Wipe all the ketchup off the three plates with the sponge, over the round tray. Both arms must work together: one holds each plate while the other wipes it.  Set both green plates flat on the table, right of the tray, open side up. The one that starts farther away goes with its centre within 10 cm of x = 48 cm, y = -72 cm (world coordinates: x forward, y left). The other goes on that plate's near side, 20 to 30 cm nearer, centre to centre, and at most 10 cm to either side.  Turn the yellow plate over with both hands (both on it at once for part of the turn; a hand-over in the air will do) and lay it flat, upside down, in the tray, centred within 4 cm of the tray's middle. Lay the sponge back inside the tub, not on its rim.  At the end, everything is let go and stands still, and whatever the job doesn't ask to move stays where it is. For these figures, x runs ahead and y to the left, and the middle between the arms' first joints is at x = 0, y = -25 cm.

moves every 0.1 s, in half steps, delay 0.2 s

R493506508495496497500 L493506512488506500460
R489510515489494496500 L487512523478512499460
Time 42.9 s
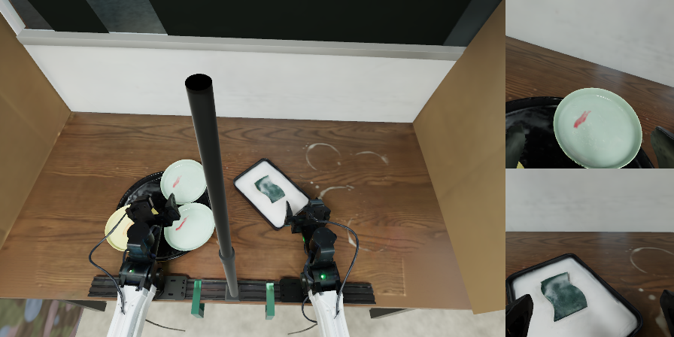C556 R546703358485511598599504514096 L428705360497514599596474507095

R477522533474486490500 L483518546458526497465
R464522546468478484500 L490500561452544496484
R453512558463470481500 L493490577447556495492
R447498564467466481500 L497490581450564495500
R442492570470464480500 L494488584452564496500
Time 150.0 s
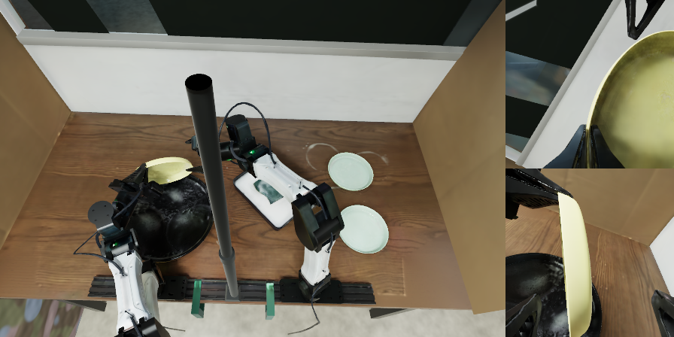C556 R453675379403525499490466594080 L428667368528490595550586494004

R486506508486484504500 L495458529504518514497
R494508499490488501500 L497468514505510512497
R497508498493492501500 L498466503507506511497
R498510499494494499500 L500470500508504509497
R497514498494496499500 L497470501507502508497
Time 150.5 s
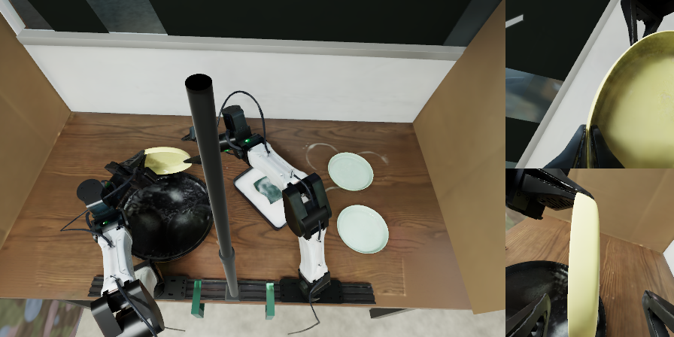C556 R450674383403523489483472595070 L427664376540493592546587486004

R497514501 L495472501508500507497
R497516501 L492474502508500507497
R497514501 L495482501504500505497
R498508499 L497490501
L500494500
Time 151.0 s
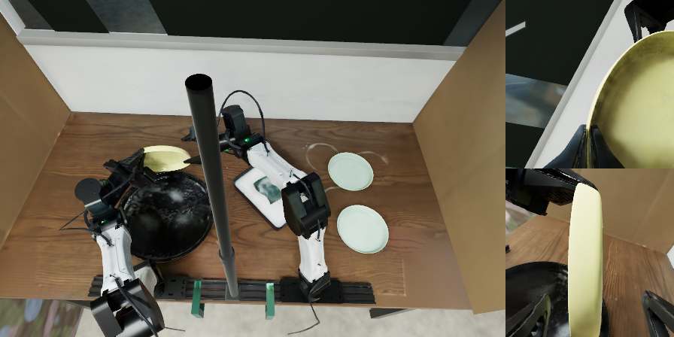C556 R450675382403522487481474595070 L427661375541492591544589488004

hold
hold
hold
hold
hold
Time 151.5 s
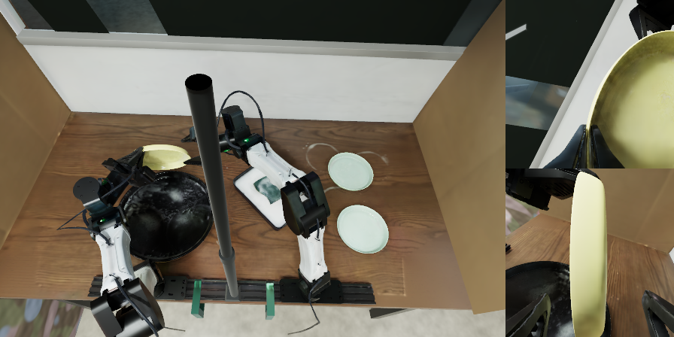C556 R450675382403522487481475595070 L427660375542492591543590489004

R503502495500500500476
R503502490500500500476
R503502490500500500460
R503504490500500500460
R505504491500500500469
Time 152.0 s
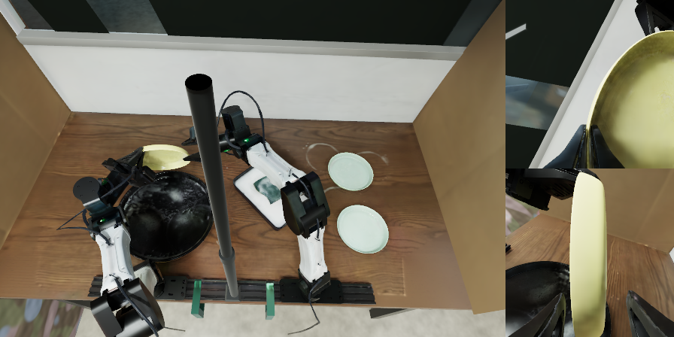C556 R450675382403522487481475595039 L426660375541492591543590489004

R506504494501502498478 L503504499
R506504494501502498478 L503504499
R506504494501502498478 L503504499
R506504494 L503504499
R506502494
R505502496 L501500498500500500540
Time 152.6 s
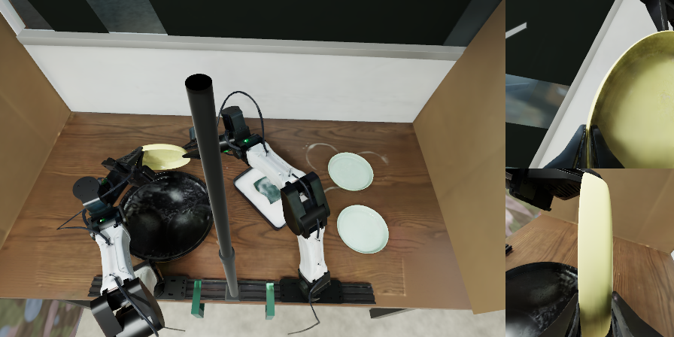C556 R450675382404522486481475595023 L426660376541492591543590489004

L500500500500498500540
L498500499502498501540
R499490495 L497500501500498500534
R499490495 L497502501500498500525
R498490496 L497500501500498500509
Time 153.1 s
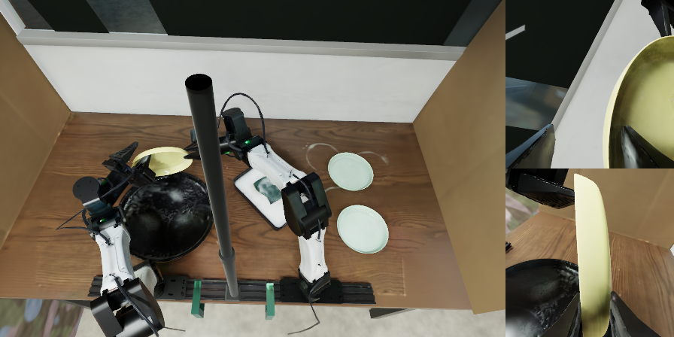C556 R451677382404524488482476595021 L427660375543492590543590488058

R498490496
R499490497
R499490497
R499490497
R499490497
R501490498
R501490498
R501490498
R499490497
R498492499 L496502502
R498492499 L496502502
R500492500
R500492500
R499494497
hold
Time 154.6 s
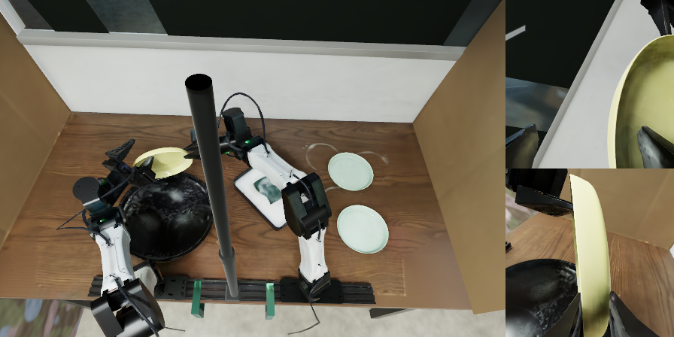C556 R451677382404524488482475595020 L427660375542492590543590488075

hold
hold
L499504497500498500488
L499506495500498500488
L498510492500498500476
R499506497 L497514489500498500482
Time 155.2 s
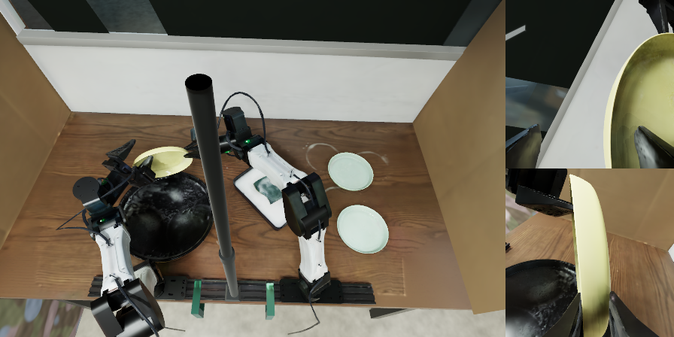C556 R451676382403523488482475595020 L427660375542492590542590488067

R498510499 L495516488500496500473
R498512499 L494516487500496500481
R498512499 L494512487500496500474
R498512499 L493510489501496498483
R498514499 L494508490501496498479
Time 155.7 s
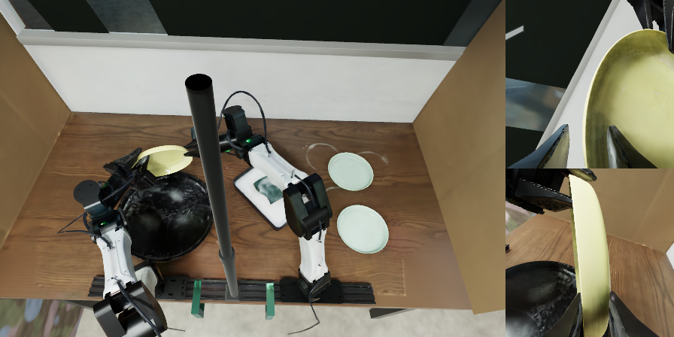C556 R451674382403522488482474595019 L427662373543493590542590487025

R498514499 L491506492503496499486
R500514500 L492508493504496505488
R499514502 L493508496503496506489
R501512503 L495508497504496509489
R501512503 L495508497504496509490
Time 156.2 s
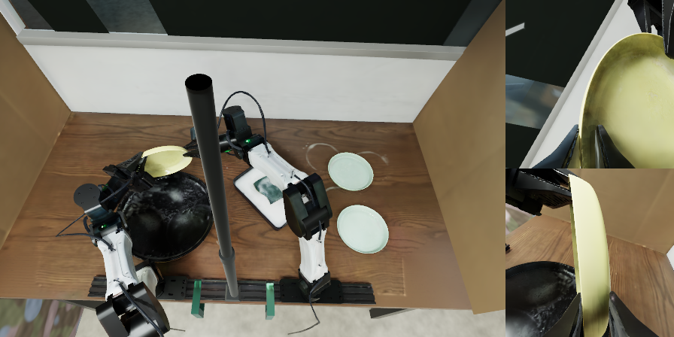C556 R451674382403522488482473595019 L427662372543492590546587486012

R501512503497500498540 L495508497504496509490
R501512503497500498540 L495508497504496509490
R501512505498502499532 L497508498501498505493
R499514513499508497506 L511502497498506499494
R498516515500508496500 L513500498499506495494
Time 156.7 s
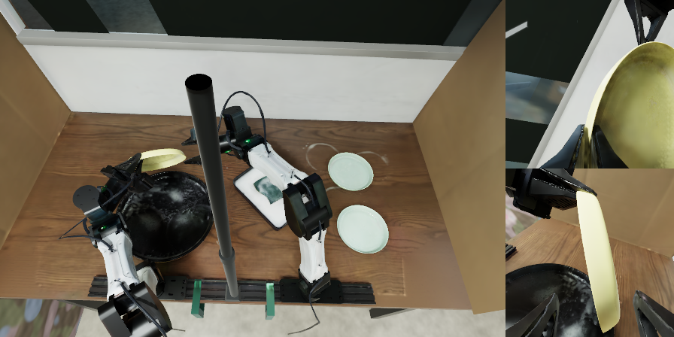C556 R451674380404521484479474594058 L425663372539492592542590490006

R498514515500508496500 L511500497497506494494
R499512513499508497500 L511500497497506494494
R499512511499506497500 L508500498497506494494
R498510508 L508500498498504496494
R500506504 L508500498
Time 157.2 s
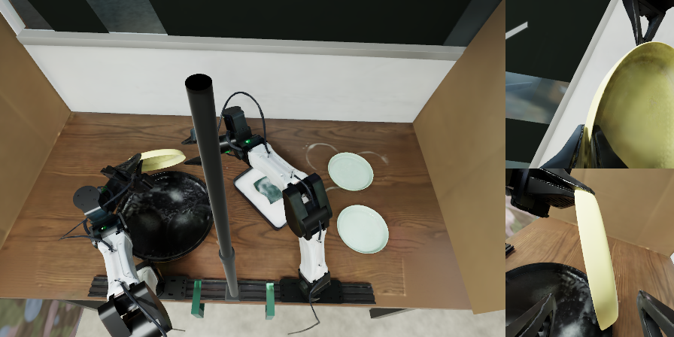C556 R451674380403522486480473594062 L425663372539491592542590491006

R501504503 L505498499
L504500500
hold
hold
hold
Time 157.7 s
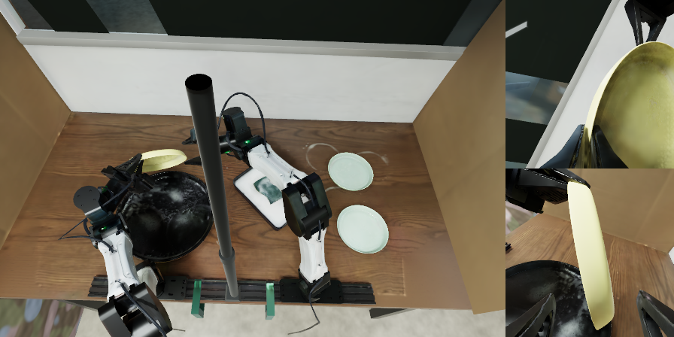C556 R451676381403523487481474595062 L426663372540492591543590489006

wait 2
R495502501508512507500
R488504505515524513500
R487504506517538514500
R483482502521546519500
R479462504523546520500
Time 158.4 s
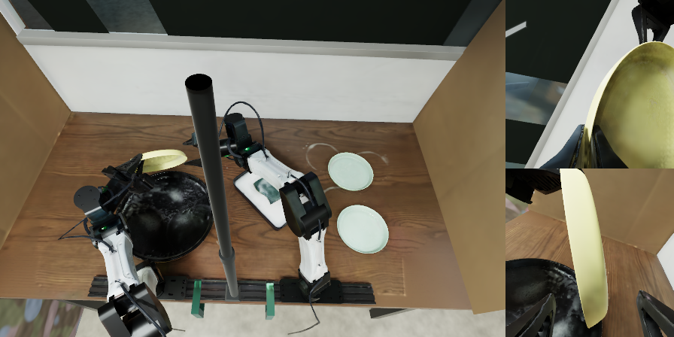C556 R449681383402518495489467594062 L426664372540492591543589489006

R475460511520542518500
R478466518512532511500
R481468517507522508500
R490474513504514505500
R492476509504510505500
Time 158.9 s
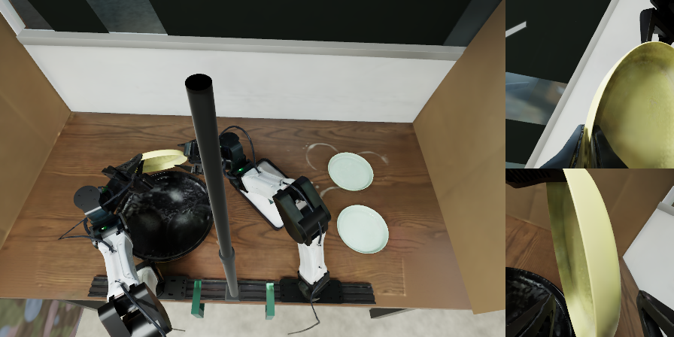C556 R444680383402508516511455589062 L426664372540492591543589489006

R494476506504506505500
R494478503505504503500
R495478501505504503500
R495478501505502503500
R496478500505502503500
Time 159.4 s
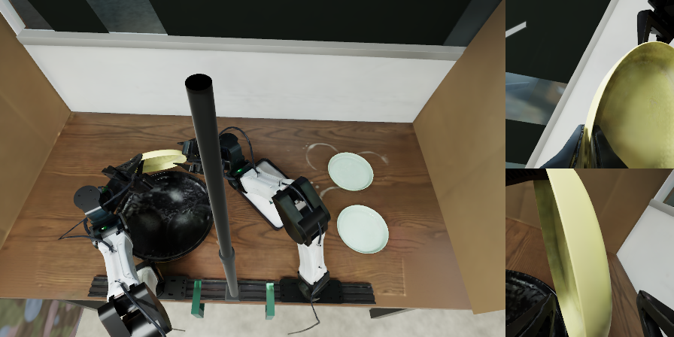C556 R443680385403508521515455588062 L426664372540492591543590489006

R497478501
R499478502
R499478502
R500482500
R501488498
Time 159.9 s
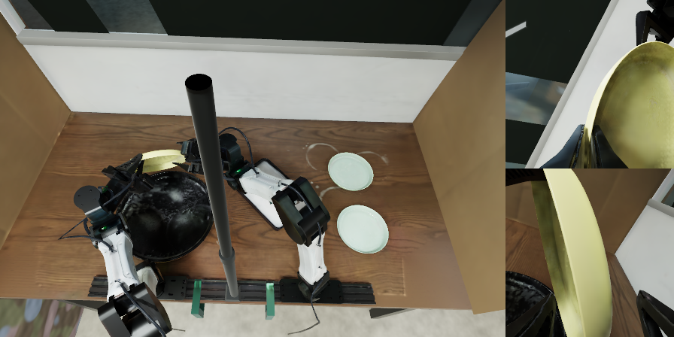C556 R443679385403507522517455588062 L426664372540492591543590489006

R501490498
R501492498
R501492498
R501492498
R501492498
R501492498
R501492498
R501494498
R501494498
R501494498
R501494498
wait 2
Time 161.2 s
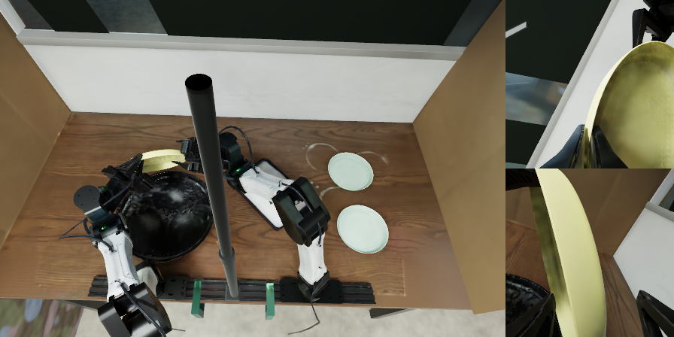C556 R443678385403506522517454587062 L426663372540492591543590489006

hold
hold
R499504497500500500479
R499506495500500500479
R499506495500500500460
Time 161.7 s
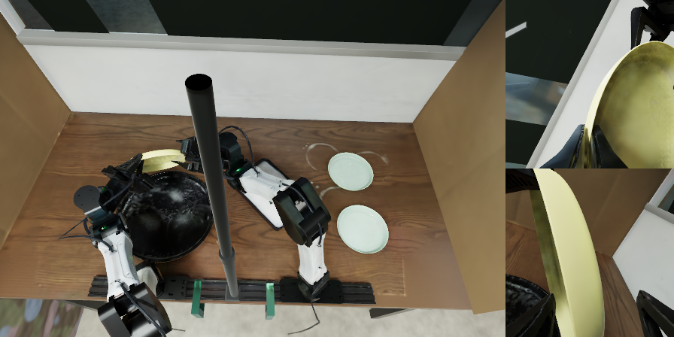C556 R443677385403506522517454587057 L426663372540492591543590489006

R499506497498500499460
R503508499498500499474
R503508502498502499486
R503508502498500499486
R503510502498500499486
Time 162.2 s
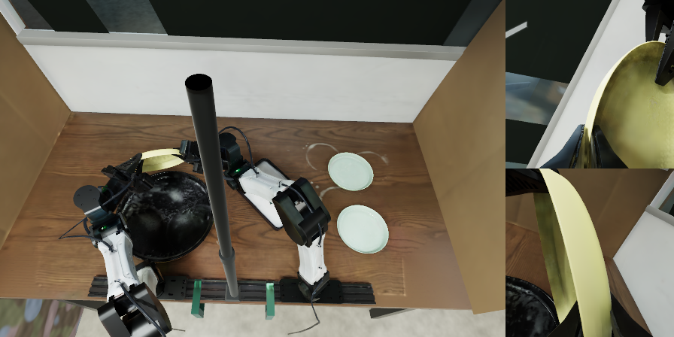C556 R442677384403505522517453587015 L426663372540491591543590490006

R503508502
R504508500
R503508499 L501502498500502500540
R501508498 L501502498500502500540
R501508498 L498502499500500500540
R502508497 L497502501500498500532
R500508496 L497502501500498500523
R499508497 L497502501500498500508
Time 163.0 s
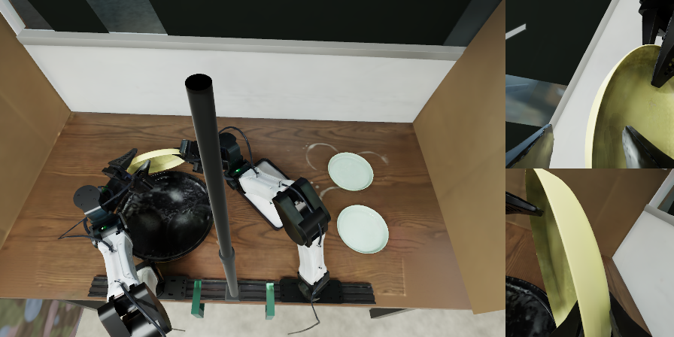C556 R442677384403505522517453587014 L426663372541492591543590489060

R501504498
hold
hold
hold
hold
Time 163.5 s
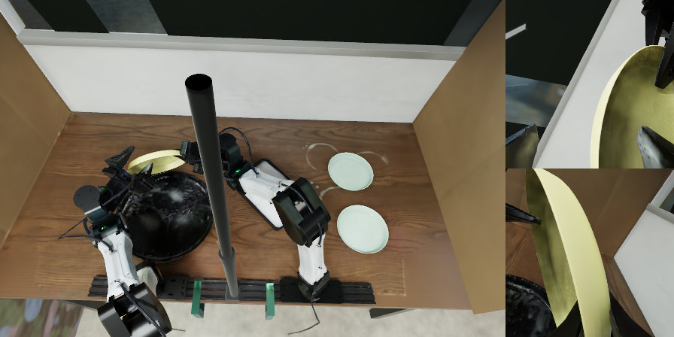C556 R442678384403506522517454587014 L426663372541492591543590489075

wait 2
L501502487
L503502474
L500502456499496497500
L492506445496494495500
L465504448494482494500
L442498453494474494500
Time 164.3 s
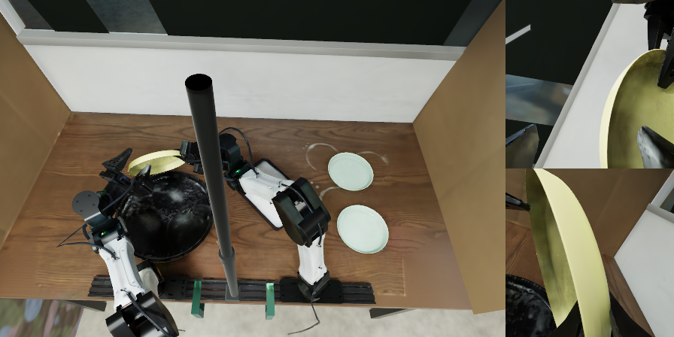C556 R442678384403506522516454587014 L426661367538490592541591493075

L415492463495464493500
L403482468497458494500
R496508495506502497490 L420476475499466495500
R493516489515504495490 L439470481501474498500
R485538473535508488490 L467478490499486497500
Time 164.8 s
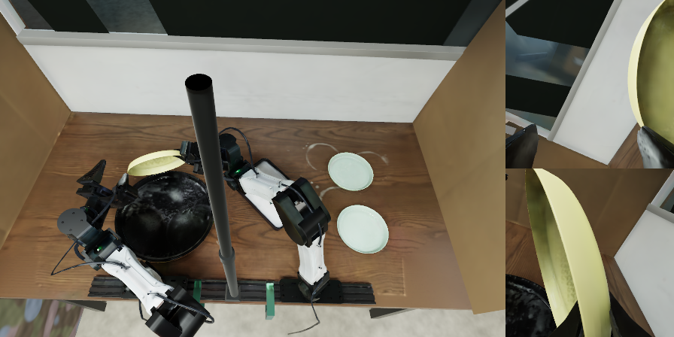C556 R442678384403506522516454587014 L410660358513491599543590502075

R478552458552512481490 L484486496500494496500
R469564445567514476490 L494488499
R470564448578518473490 L496488500
R473566455583522471490 L496488500
R475574458584524470490 L497488498
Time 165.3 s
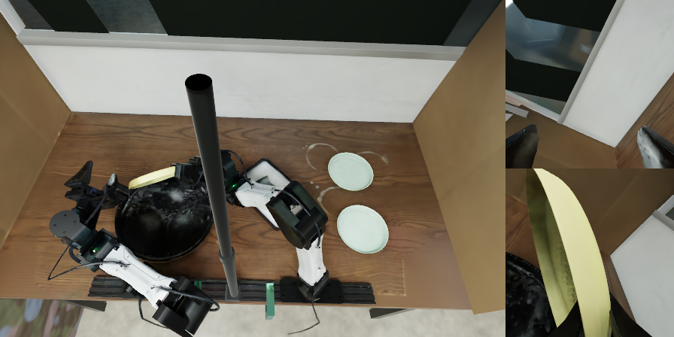C556 R439688375403508525513433573014 L404658357505491599543590506075

R473588462583526467490 L497488498
R472606464581526463490 L497492498
R477624471569526463490 L498496499
R482626478559526465490
R491618495539522472490
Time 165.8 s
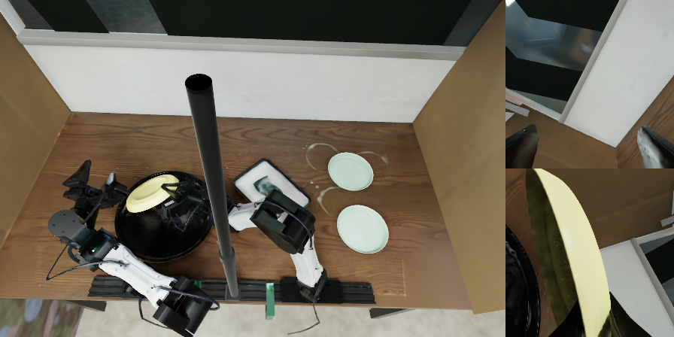C556 R432698361407502536508404526014 L404657357505491599544590506075

R497612505522516478490
R503590511511512485490
R502572508504508489490
R502552504500506491490
R501538503499504493490
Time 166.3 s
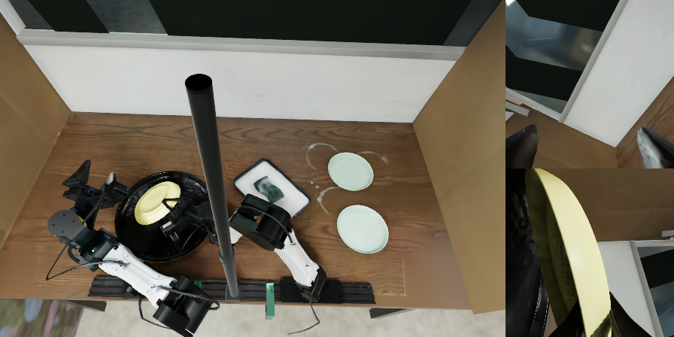C556 R431714359410503543498400503014 L404657357504491599544590506075

R499534502499504493490
R499534502499504493490
R499534502498504492490
R499534502497504494490
R499528502499504495490
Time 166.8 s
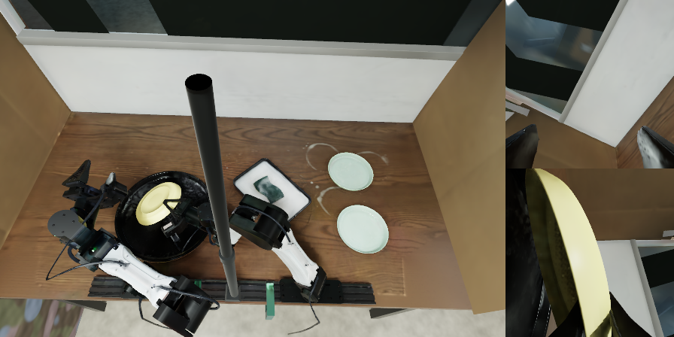C556 R431715359410503544498400502014 L404657357504491599544590506075

R498516499
R498504499
R498504499
R497504501
hold
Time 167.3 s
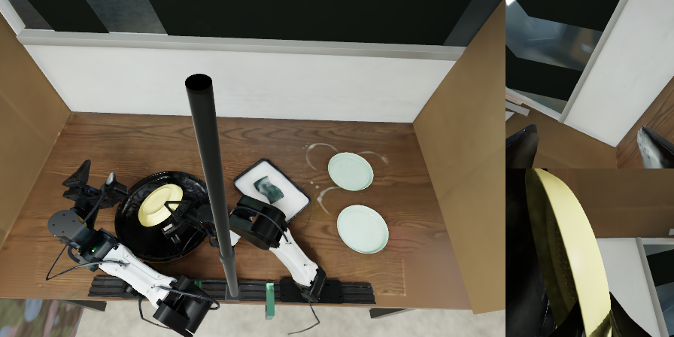C556 R431719359411505545495400503014 L404657357504491599544590506075

hold
R500500500497502498514
R502498501496504495511
R504504500491504488517
R507496499492502486508
R508486498490502485510
R507468495491500488506
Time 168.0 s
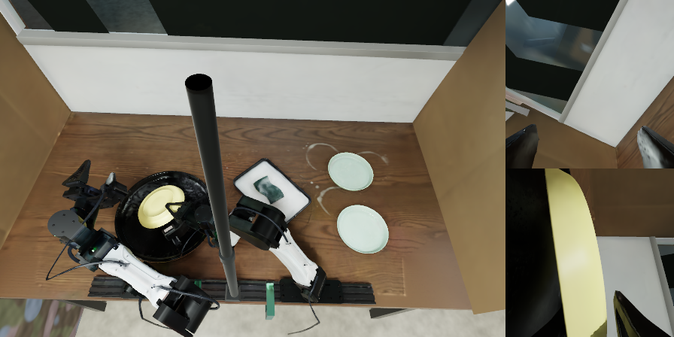C556 R432726359413517546485401508030 L404657357504491599544590506075

R505464496493500489510
R502468497491500488507
R499474497491500488509
R495466501492500491506
R489454503493500492508
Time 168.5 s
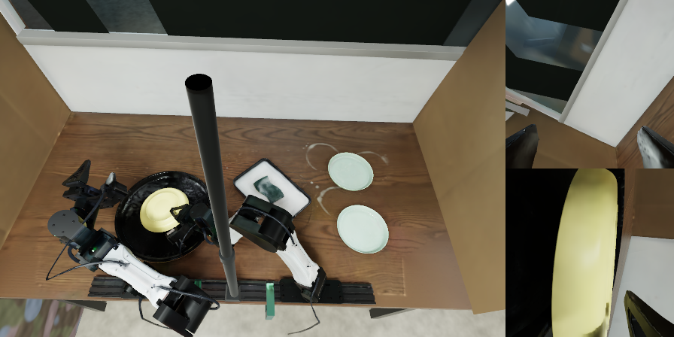C556 R436736357420541543464409520045 L404657357504491599544590506075

R492458502492500491506
R496466500490500490507
R499476497491500488505
R506482494491500488500
R509488492491500488500
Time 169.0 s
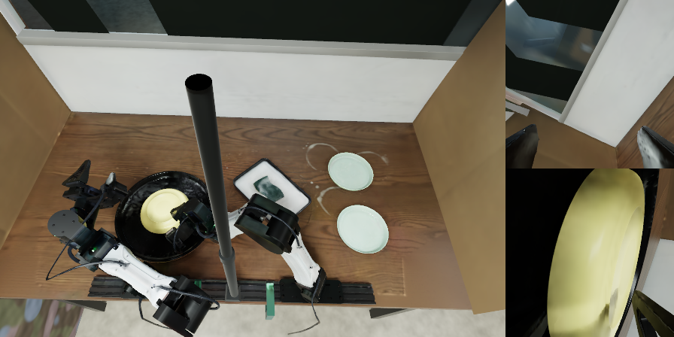C556 R437738357428557539450418527056 L404657357504491599544590506075

R509488492492500491500
R508488493492500493500
R506486494
R503486495
R503486495
